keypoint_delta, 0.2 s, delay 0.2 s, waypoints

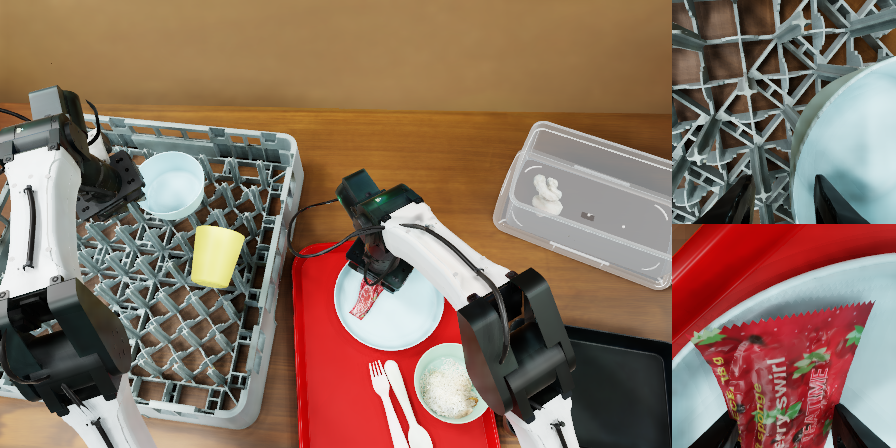R 59 870 333, 0 100 2, 82 1 -57, 42. L -342 742 417, 7 97 25, 84 -19 50, 31. Camera 891, -2 89 45, 100 2 0

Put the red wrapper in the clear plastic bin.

R503514497514503488503498496 L522435488498497510490498506
